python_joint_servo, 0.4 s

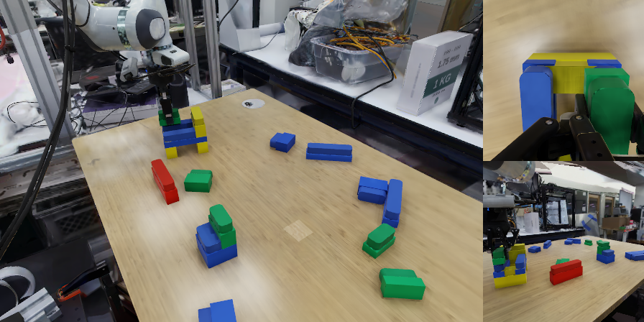R joints 42 37 1 -93 -1 129 62, 501 471 100, -2 -1 -100, 33 94 -1, 31. Camera 222 -383 512, 44 71 -56, 83 -55 -5
arm.servo_j([0.738, 0.639, 0.019, -1.619, -0.022, 2.259, 1.090])
arm.gripper.move(0.031)

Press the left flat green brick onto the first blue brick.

arm.servo_j([0.739, 0.655, 0.017, -1.612, -0.023, 2.281, 1.096])
arm.gripper.move(0.000)
